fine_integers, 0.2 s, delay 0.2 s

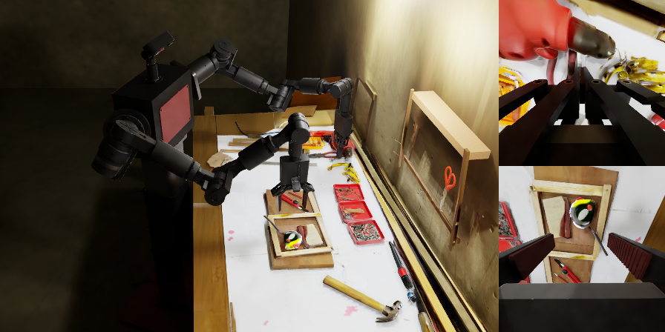R 544 -152 156, 0 0 -100, -86 -52 0, 85. L 611 458 30, 1 0 -100, 66 -75 0, 0. Camera 862 -1473 1265, -28 78 -56, 94 34 0
54365,-15198,15600,-27339,15466,4,8463,61082,45752,3045,29357,11140,132,0

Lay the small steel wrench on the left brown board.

54363,-15191,15603,-27343,15461,1,8560,61117,45729,2643,29365,11144,88,0
